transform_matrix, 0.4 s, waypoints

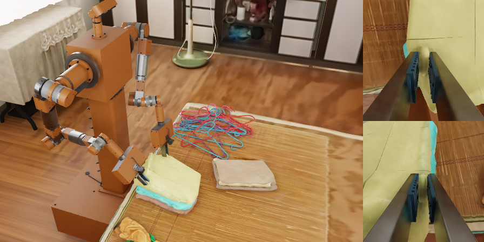R 315 -258 131, 58 12 -80, -6 -98 -18, 9. L 325 -38 131, 16 -17 -97, -7 -98 16, 10. Camera 915 -1411 1350, -28 78 -56, 94 34 0
right matrix: 0.811 -0.056 0.583 0.315 -0.152 -0.981 0.117 -0.258 0.565 -0.183 -0.804 0.131; gripper: 0.009
left matrix: 0.984 -0.072 0.165 0.325 -0.044 -0.985 -0.167 -0.038 0.174 0.157 -0.972 0.131; gripper: 0.010

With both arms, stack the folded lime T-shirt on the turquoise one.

right matrix: 0.811 -0.056 0.583 0.315 -0.152 -0.981 0.117 -0.259 0.565 -0.183 -0.804 0.135; gripper: 0.042
left matrix: 0.983 -0.081 0.164 0.324 -0.054 -0.985 -0.166 -0.038 0.175 0.154 -0.972 0.136; gripper: 0.042
